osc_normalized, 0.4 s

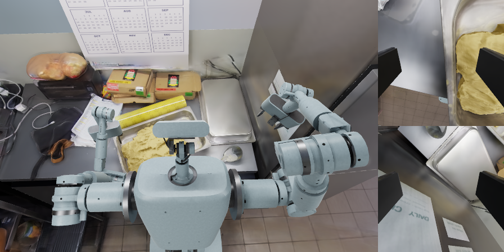R 355 -393 416, 32 5 -95, 60 76 24, 88. L 411 415 110, -3 3 -100, 29 -96 -4, 88. Camera -198 -9 1271, 52 -2 -85, -2 -100 1

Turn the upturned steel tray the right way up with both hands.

[0.000, 0.000, 0.000, 0.000, 0.000, 0.000, -0.99, -0.093, 0.009, -0.070, 0.012, 0.017, 0.100, -0.99]
